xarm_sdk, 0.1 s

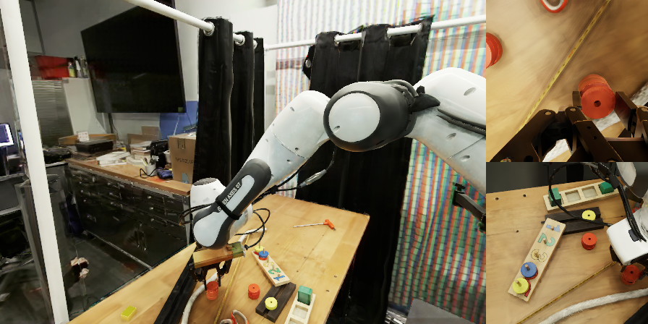R 666 124 46, 0 -1 -100, 41 91 -1, 35. Camera 138 476 597, 70 -67 -24, -69 -72 -3
arm.set_servo_cartesian([666.4, 123.8, 46.1, -179.4, 0.0, 155.9])
arm.set_gripper_position(370)

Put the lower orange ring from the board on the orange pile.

arm.set_gripper_position(552)
